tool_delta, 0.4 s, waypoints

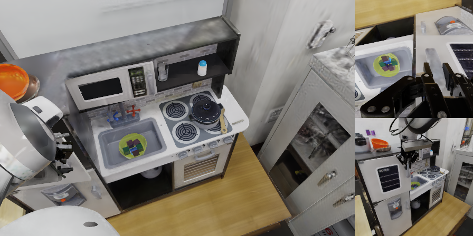R -320 580 308, -2 98 21, -99 0 -13, 21. Camera 867, -1 79 61, 100 1 0

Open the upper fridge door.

R575522484508500535479
